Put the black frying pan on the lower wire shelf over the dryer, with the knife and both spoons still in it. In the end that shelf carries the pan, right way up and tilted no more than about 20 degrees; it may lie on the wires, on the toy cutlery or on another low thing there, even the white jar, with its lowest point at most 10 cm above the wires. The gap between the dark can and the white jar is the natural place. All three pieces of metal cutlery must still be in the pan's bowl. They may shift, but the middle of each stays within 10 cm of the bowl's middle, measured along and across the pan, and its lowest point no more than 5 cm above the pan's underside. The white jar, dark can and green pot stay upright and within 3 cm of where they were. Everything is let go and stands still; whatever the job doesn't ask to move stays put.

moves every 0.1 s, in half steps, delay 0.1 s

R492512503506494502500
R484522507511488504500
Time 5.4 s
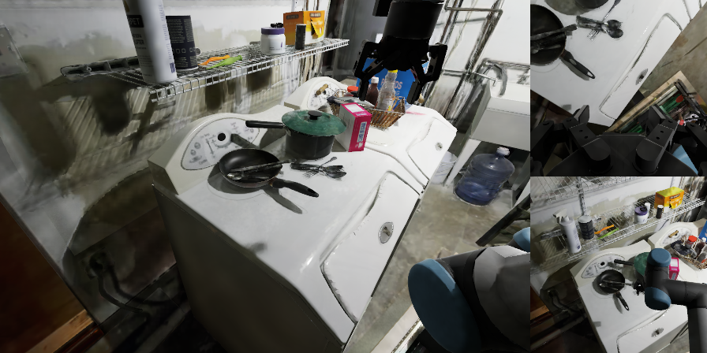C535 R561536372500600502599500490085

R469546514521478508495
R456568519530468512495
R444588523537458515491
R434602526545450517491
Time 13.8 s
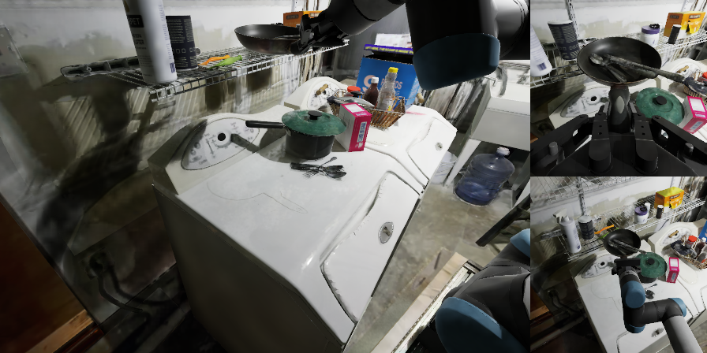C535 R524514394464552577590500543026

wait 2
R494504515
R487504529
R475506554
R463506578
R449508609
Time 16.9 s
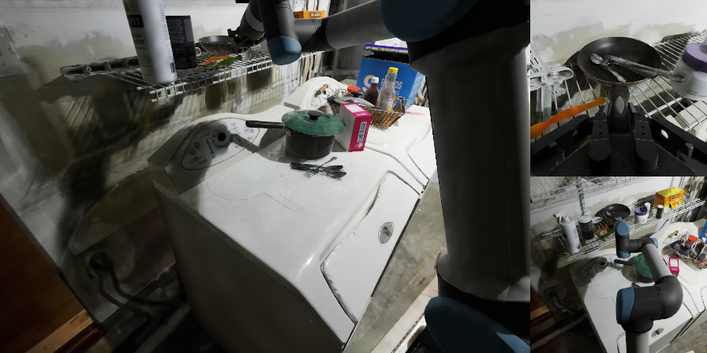C535 R481529482463556575590500544026

R502518501
R502514501
R502514501
R502512501
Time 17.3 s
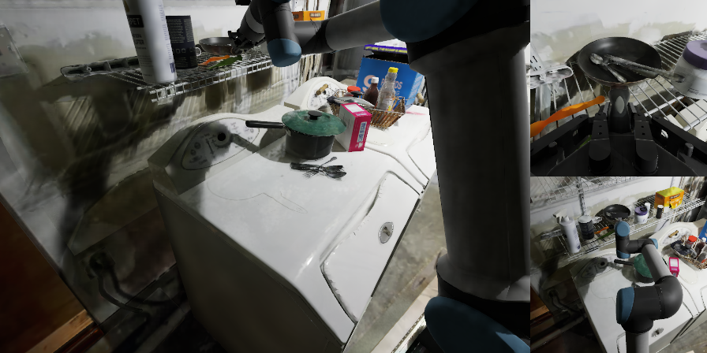C535 R481530482463556574590501544026

R502510501
R502508501
R502506501
R502506501
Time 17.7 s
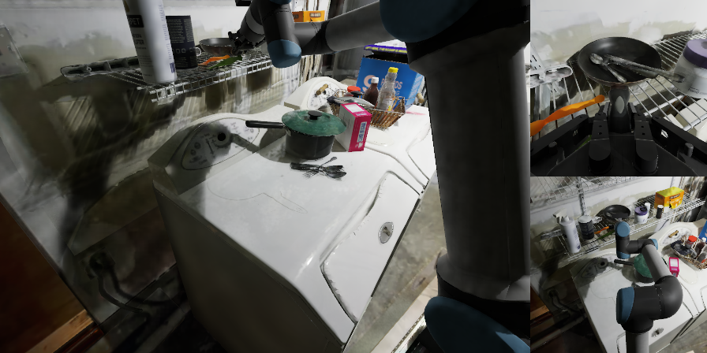C535 R481531482463556574590501544026

R502506501498500499527
R502506501498500499527
R502506501498500499527
R502506501498500499527
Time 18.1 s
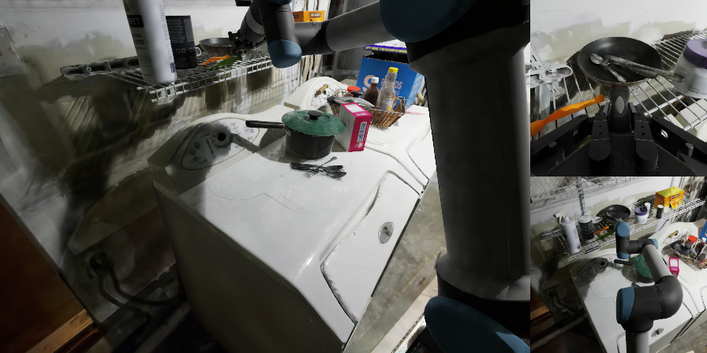C535 R481531482463556574590501544029

R507492488498500499524
R511476476498500499510
R523452453500500500508
R532426435500500500508
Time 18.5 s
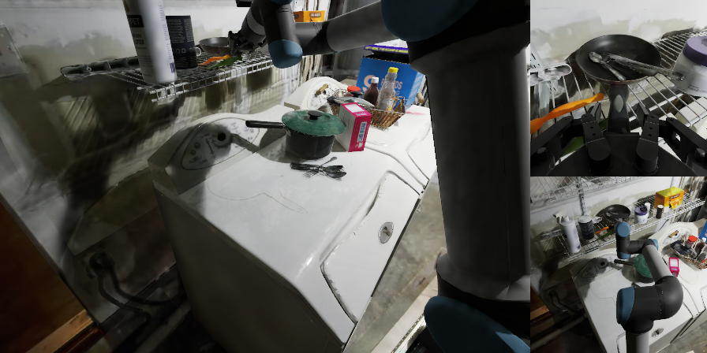C535 R482531481463557574590501544053

R540408415500500500521
R547396402500500500521
R544402408502500501523
R539412416502500501520
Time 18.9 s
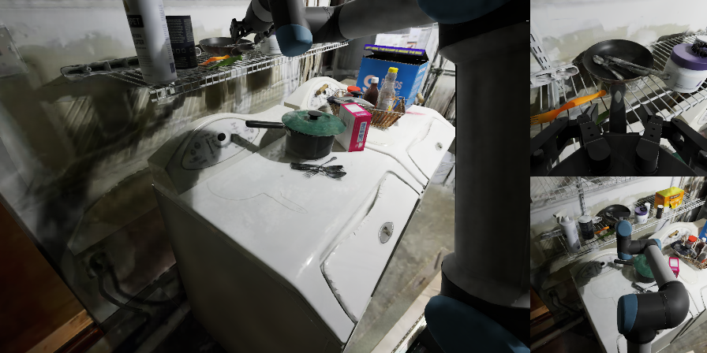C535 R487521471463557574590501544070

R528434440502500501511
R516454459502500501507
R508470475
R504480484
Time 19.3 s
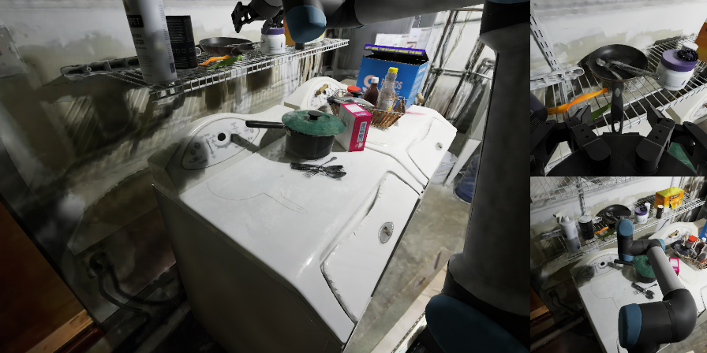C535 R490514465463557574590501544080

R500486489
R499488491
R498490493
R500492496
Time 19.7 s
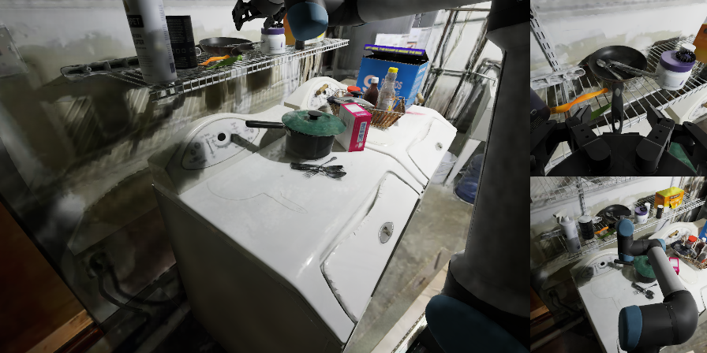C535 R491513464463556574590501544081

R499496497
hold
hold
hold
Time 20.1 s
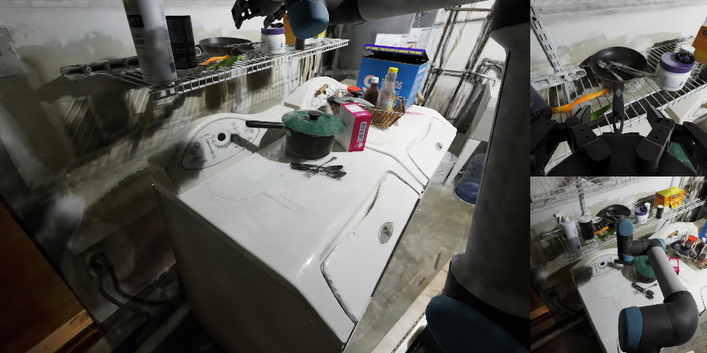C535 R491512463463556574590501544081

hold
hold
hold
hold
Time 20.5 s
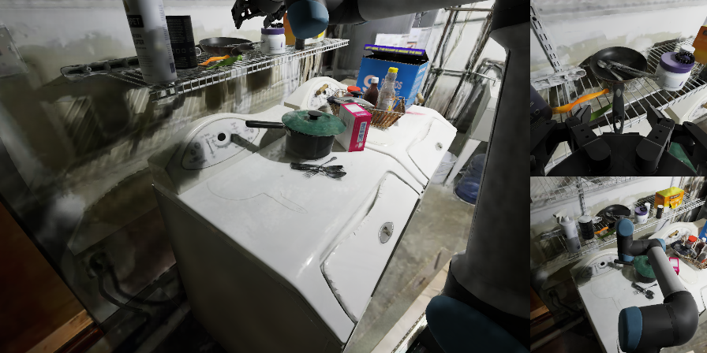C535 R490512463463556574590501544081

hold
hold
hold
hold
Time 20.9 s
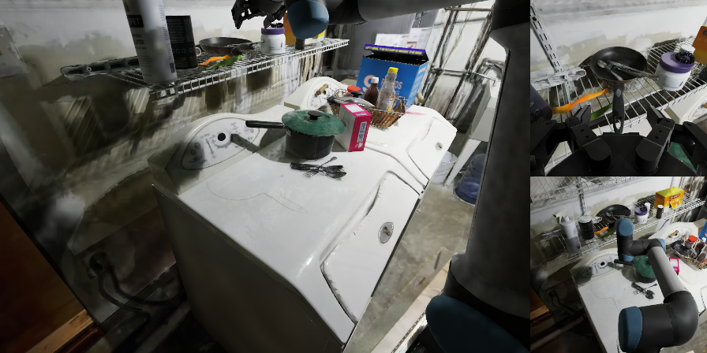C535 R490512463463556574590501544081

hold
hold
hold
hold
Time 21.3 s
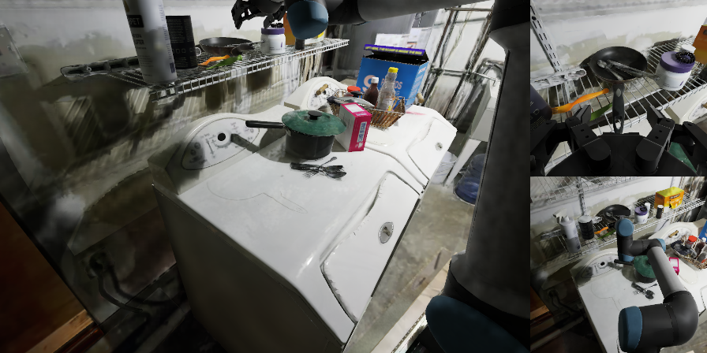C535 R490512463463556574590501544081

done
